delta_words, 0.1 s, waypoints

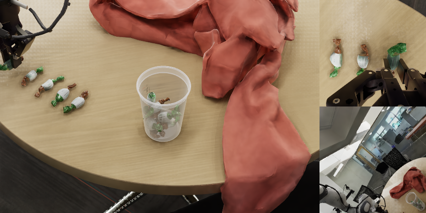R -289 739 775, -1 100 -3, -85 1 52, 18. Camera 768, 1 75 66, 100 -1 0

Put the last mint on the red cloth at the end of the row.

R right 6 down 15 away 8 tipaway 1 ccw 1 tipright 1 close 18
